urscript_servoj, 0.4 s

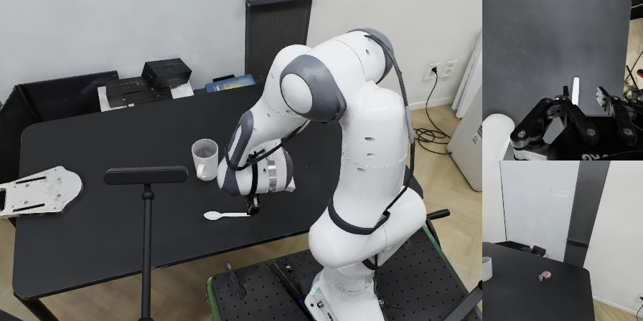R joints 9 15 14 -160 30 177 -85, 343 131 59, 1 10 -99, -98 21 1, 49. Camera -356 381 1183, 60 -19 -77, -30 -95 0
servoj([0.1587, 0.2696, 0.2496, -2.7904, 0.5226, 3.0975, -1.4882])
rq_move(113)

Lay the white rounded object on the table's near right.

servoj([0.3481, 0.4031, 0.0962, -2.7242, 0.4773, 3.1471, -1.3871])
rq_move(155)
